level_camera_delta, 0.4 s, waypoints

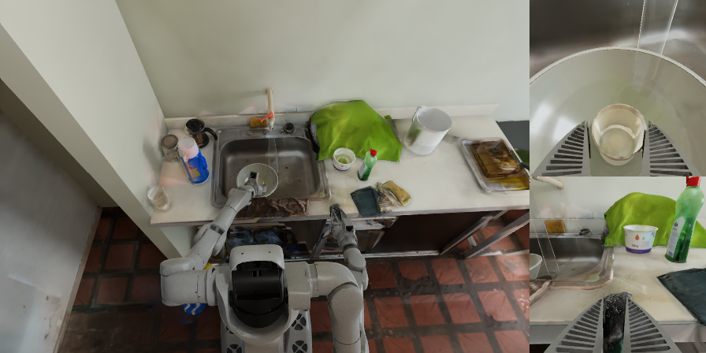R 335 1322 667, -4 37 93, 100 -1 4, 28. L -69 1430 903, 14 75 64, 97 0 -22, 80. Camera 1342, -2 83 56, 100 2 0

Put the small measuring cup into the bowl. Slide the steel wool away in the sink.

R500500500500500500539 L501500500499501500540
